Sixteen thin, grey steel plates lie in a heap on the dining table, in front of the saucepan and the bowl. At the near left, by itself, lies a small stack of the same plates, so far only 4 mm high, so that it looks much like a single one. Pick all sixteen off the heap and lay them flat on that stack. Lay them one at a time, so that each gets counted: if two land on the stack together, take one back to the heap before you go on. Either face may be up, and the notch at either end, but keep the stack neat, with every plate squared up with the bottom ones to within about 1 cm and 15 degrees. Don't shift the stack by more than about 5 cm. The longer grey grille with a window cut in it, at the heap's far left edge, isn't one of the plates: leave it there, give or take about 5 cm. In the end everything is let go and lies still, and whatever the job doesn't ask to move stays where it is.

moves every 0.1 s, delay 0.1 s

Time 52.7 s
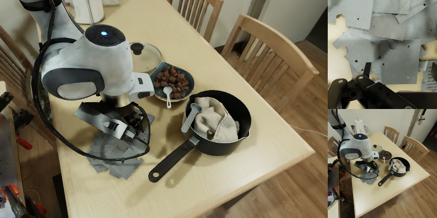C553 R477644338500600505411498546087e430481314

R501502501
hold
hold
hold
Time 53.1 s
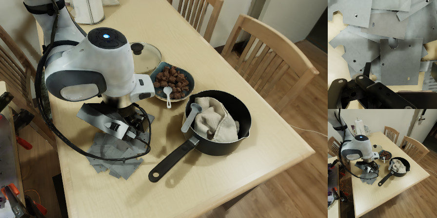C553 R478646339500600505411497546087e431482315

hold
hold
hold
hold
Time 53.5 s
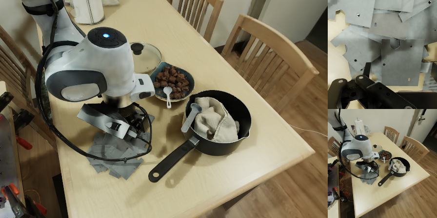C553 R478646339500600504410498544087e431482315

hold
hold
hold
hold
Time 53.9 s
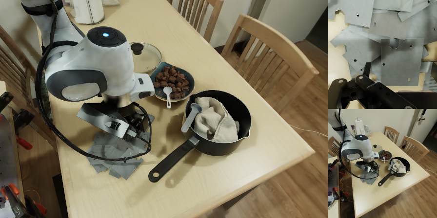C553 R478646339500600504410499544087e431482315

R499499499501499502500
R499499499502499504500
R499499499502499504500
R499500500501498503500
R499500500501497503500
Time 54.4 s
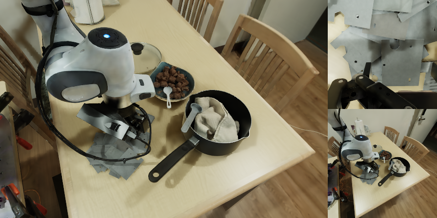C553 R478645338500600505411498546087e432482314

R498500502500497503500
R499500502500498502500
hold
hold
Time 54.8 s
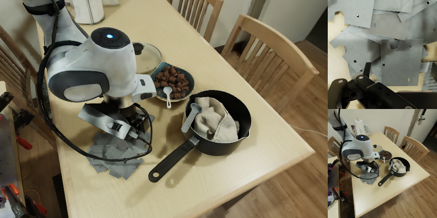C553 R478645339498600505410496544087e432482313

R499500500500500501460
R499499499500500500460
R500499500500500500461
R500499500500500500470
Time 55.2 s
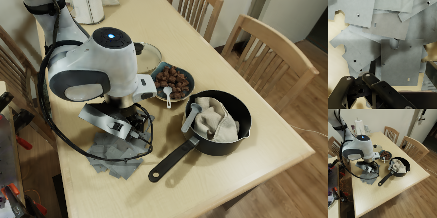C553 R478645339497600505410495543070e432482313

R500499500500500500480
R500499500500501500488
hold
hold
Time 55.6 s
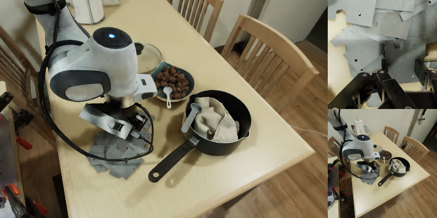C553 R478645339497600505410495543045e432482313

hold
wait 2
R499499500500500500540
R499498500500500500540
R499491500500500500539
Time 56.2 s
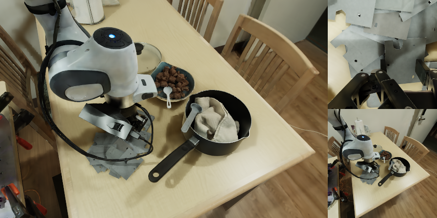C553 R478645338497600505410495543052e432482313

R499484499500500500530
R500477499500500500522
R500472497500500499513
R499476496500499499505
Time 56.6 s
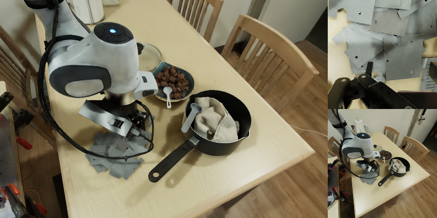C553 R478642339497600505410495544085e429480313

R497482496
R496489496
R496495497
R497498497
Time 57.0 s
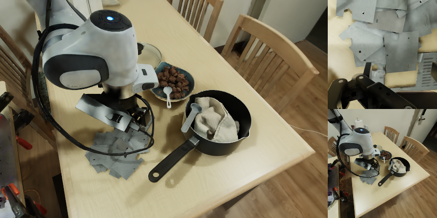C553 R478637339497600505410495544087e425477311

R498499498
R498499498
R499499498
hold
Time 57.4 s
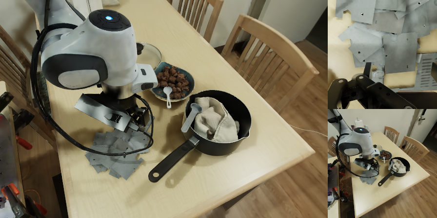C553 R478637338497600505410495544087e425476311

hold
hold
hold
hold
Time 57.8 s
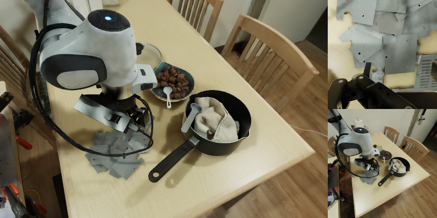C553 R478636338497600505410495543087e424476311

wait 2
R501494500500508501500
R501487499500516502500
R502478490500530504500
R502471481500541506500
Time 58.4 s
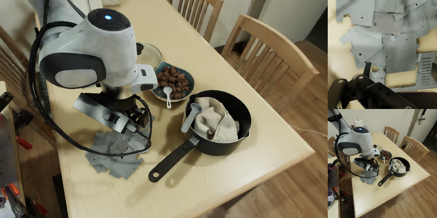C553 R478635337497600506414494551087e423475311

R504473470499548507500
R505478461499551507500
R505487456498552507500
R505495454498552508500
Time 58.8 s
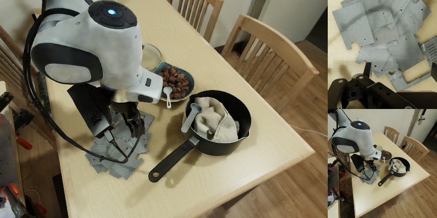C553 R480628329494599509445489583087e417471308

R504504455499553508500
R505510457499553508500
R505520463499553509500
R505531468499553509500
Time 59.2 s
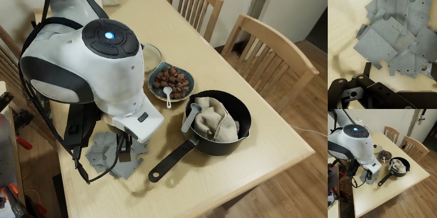C553 R481627316493599512495487599087e417471305

R504543478499553510500
R506552486499554509500
R509552492498539507500
R509550496497525504500
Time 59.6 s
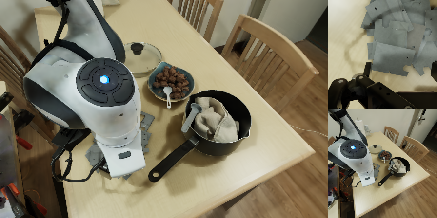C553 R479635310492598518546488588087e423474304

R510541499497514502500
R511533501498508501500
R511524501498505500500
R511518499498504500500
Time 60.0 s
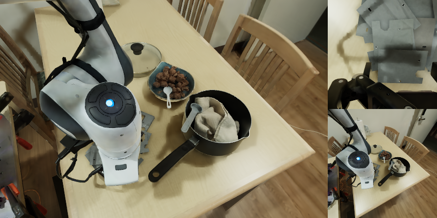C553 R479644310491598518557490582087e431480304

R510513498498504500500
R509511498498504500500
R508510498498504500500
R508510498498504500500
